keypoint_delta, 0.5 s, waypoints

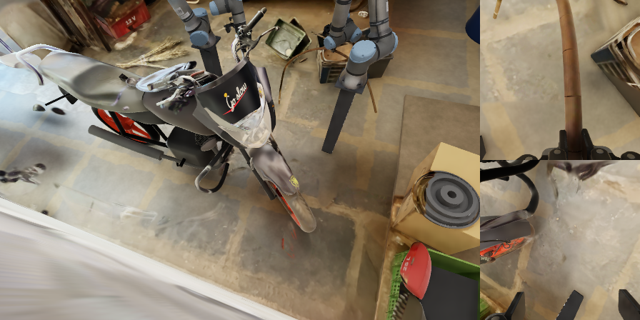R -102 1122 1408, 10 92 -39, 0 39 92, 87. L 511 1299 1542, 5 97 23, 62 -21 75, 16. Camera 2006, -11 88 47, 99 12 0

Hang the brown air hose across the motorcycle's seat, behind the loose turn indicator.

R592578611481462469521494448 L299495452479463567508468592
